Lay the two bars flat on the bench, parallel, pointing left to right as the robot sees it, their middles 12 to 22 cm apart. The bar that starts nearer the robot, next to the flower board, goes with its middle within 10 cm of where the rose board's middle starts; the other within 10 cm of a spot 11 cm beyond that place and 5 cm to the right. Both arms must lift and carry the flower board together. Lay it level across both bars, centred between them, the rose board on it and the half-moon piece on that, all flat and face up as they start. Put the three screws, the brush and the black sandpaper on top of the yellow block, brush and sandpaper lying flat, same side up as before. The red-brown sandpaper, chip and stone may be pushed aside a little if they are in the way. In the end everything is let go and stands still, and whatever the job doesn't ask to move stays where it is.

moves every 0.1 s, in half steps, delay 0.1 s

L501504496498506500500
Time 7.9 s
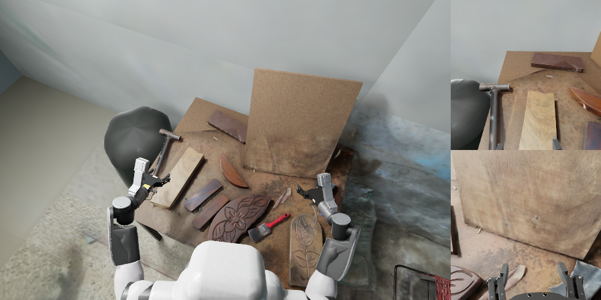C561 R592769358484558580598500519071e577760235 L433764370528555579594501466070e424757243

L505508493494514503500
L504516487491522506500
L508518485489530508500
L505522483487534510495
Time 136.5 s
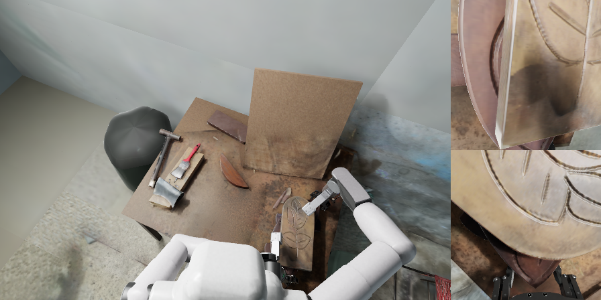C561 R613804348500600501443499582055e618694281 L570806265542590486590457496053e464748288

R501502492 L504498510
R501502492498500500517 L504498510504500497517
R501502492498500500517 L504498510502500498517
R503502491498500500515 L504498510502500498515
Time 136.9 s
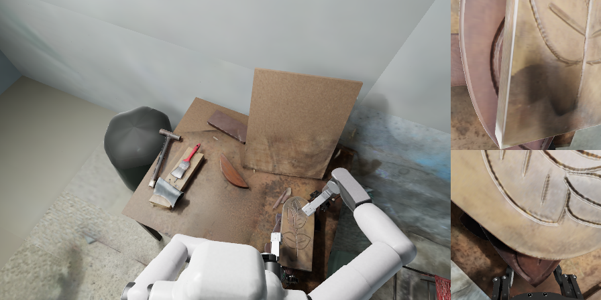C561 R613805347499600500443499582062e618694281 L570806265543590487590456496060e464748288

R510500496
R510500498
R506500499
R506500501
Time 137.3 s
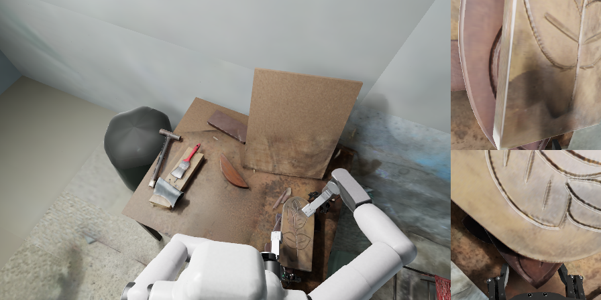C561 R613805346499600500443500582070e619694281 L570806266543589488590456496069e464748288

R504500499
hold
hold
hold
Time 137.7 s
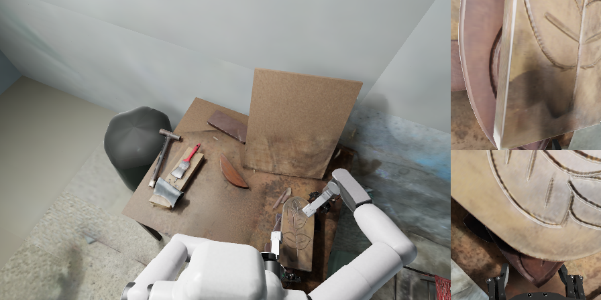C561 R613805346499600500443500582070e619694280 L570806266543589488590456496069e464748288

hold
R509490509 L496492488
R519480515 L490484477
R505444515502496500500 L472454490
R485412510502494500500 L453430510
R460428517504486499500 L444444527502502500500
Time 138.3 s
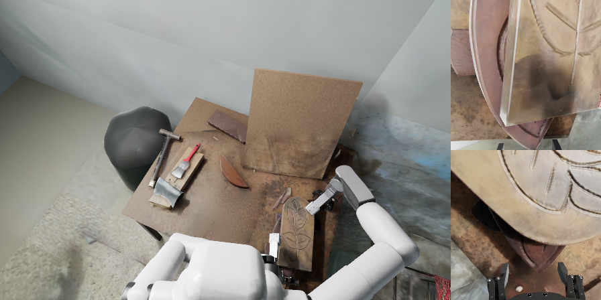C561 R615798347501600499441501581070e619692280 L565801264542590487590457495069e461748289

R447458523504478499500 L438472528502504500500
R442476519502474500500 L431486527500506502500
R464484514502484500500 L460490519
R464492514504484499500 L460494519
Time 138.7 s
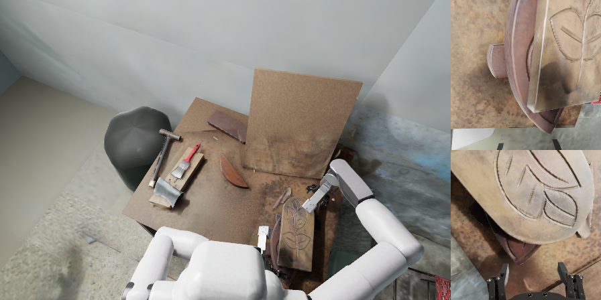C561 R606790350501600501431501572070e619688280 L553795269541590486590457492069e450746294

R456494515504478497500 L442494519502504500500
R440492518502474500500 L429496528e430476517
R459494513502484502500 L458496519e458478517
R462496514502484502500 L456498519502504502500
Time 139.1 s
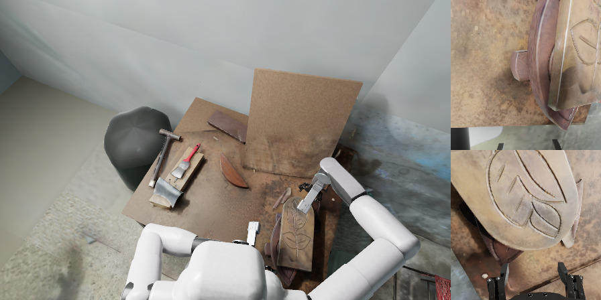C561 R598789353503600502422501562070e617687283 L543794273541590486590457490069e439743296

R454496516502478500500 L442494519502506502500
R440496520504474499500 L431496527503504504500
R459498513502484500500 L458496517
R461498510502484500500 L458496519
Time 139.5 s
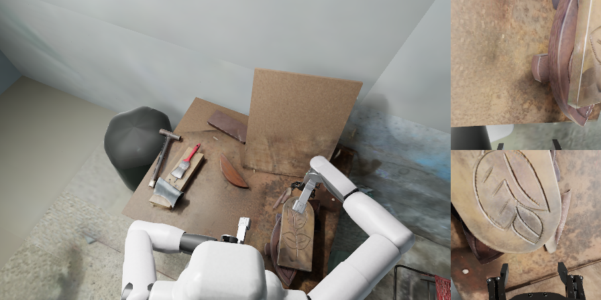C561 R590788356503600505414500551070e614687286 L532794276539591486590459487069e428738297

R454500514502478500500 L444494519502502502500
R440500518502474502500 L429496528
R459500511502484502500 L458494517502502502500
R463502510502486500500e490512512 L456496519
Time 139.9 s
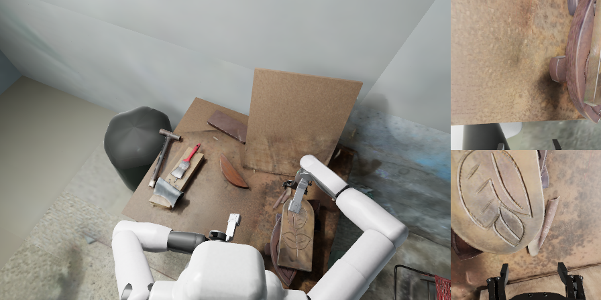C561 R582788358503600507408500538070e611687290 L521794280537592486591461485069e418734296

R454504514502480500500 L445494521504502501500
R440506516502474502500 L430496530505502505500
R461504510502484502500 L458496517
R463504510502486500500 L458496519504500501500
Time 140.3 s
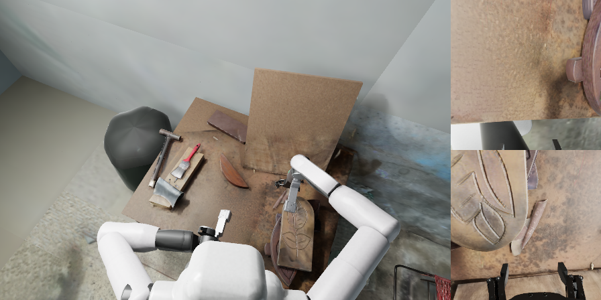C561 R574789361502600509403500525070e608688293 L510793284535593487591463483069e408728293

R454506514502480500500 L445494521504502501500
R440506516502474502500 L430496530505500505500
R463504510502484502500 L456496519
R463504510502486502500 L458496517505500503500
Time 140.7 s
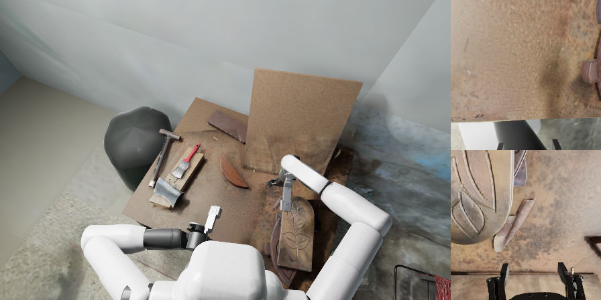C561 R566790363502599511401500512070e604689297 L499793288533594489592466481069e399722289

R454506514502480500500 L444496519505502503500
R439508514502474502500 L429496528507500505500
R461506508502484502500e483518511 L456496519
R463506508500486502500e483518511 L458496519505498503500
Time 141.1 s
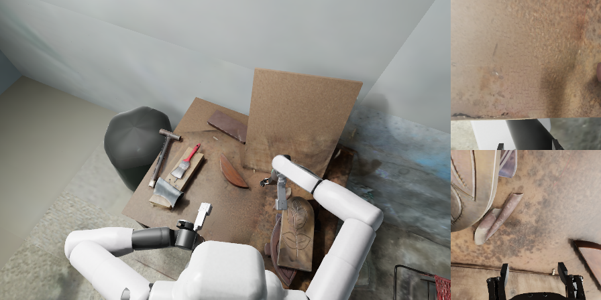C561 R557791366500599513400500498070e599690300 L488792292530595492593469479069e392715284

R454508514502480502500 L445494523505500503500
R442510515502476502500 L430496530507500507500
R462506506500484500500 L456496519505500505500
R463506508500484502500 L458496517505500503500
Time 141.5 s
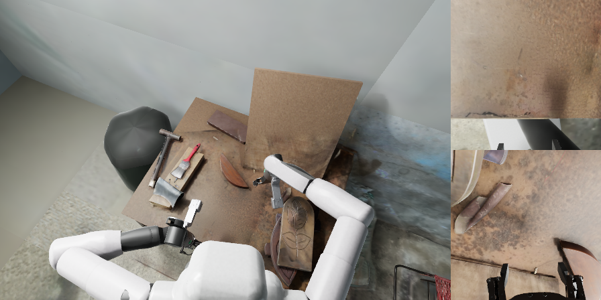C561 R549792368498599514401500485070e595693303 L478792296527596495594472478069e386709277

R454508514502480502500 L443496521507500503500
R441510513502476502500 L427496528507498507500
R461506508500484502500 L456496517505498505500
R461506508500484502500 L456496519507498505500
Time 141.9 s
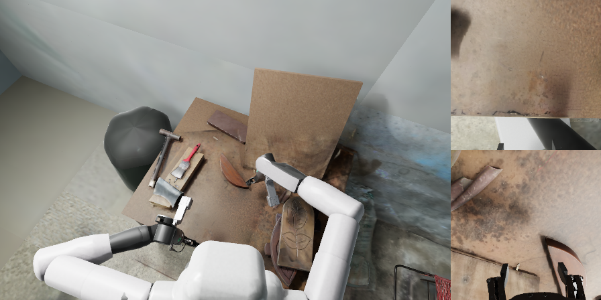C561 R541794371496599516404500471070e589694306 L467791299524597498594476477069e381703270

R450508514502478502500 L443496523507500505500
R439510512503476504500 L435496525507498507500
R464506506500488502500 L462498518505498505500
R470506505500490500500 L477498510
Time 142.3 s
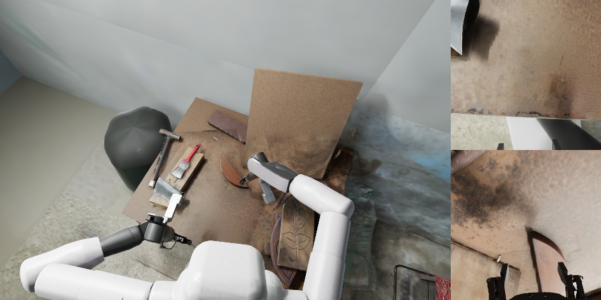C561 R532795374493598517409500458070e583696308 L457791303521598502595480476069e379698264

R465508510502484502500e465492512 L479498509504500501500
R461510506500484502500e463490512 L478498512
R477506510502488500500 L483498507
R479502507502490500500 L487500506502500502500
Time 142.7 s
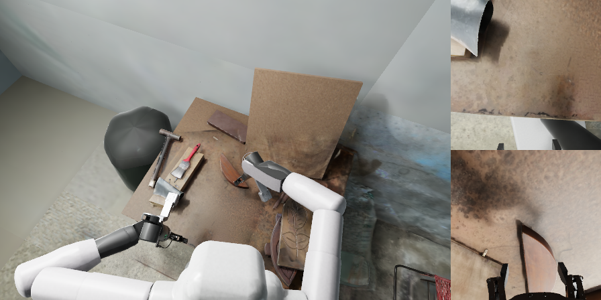C561 R526797375490598517414500449070e578695310 L453791304520598504595482476069e378696262

R488502504 L491500508
R488504502500496500500
R488506502500494500500e481490505
R484506501498494502500e479488505
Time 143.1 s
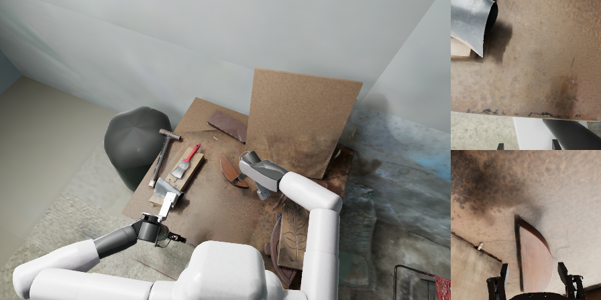C561 R523797376489598517416500446070e575695311 L451791305519598504595482476069e378695261

R488500504500494500500
R489500506
R486502504500496500500
R492504501
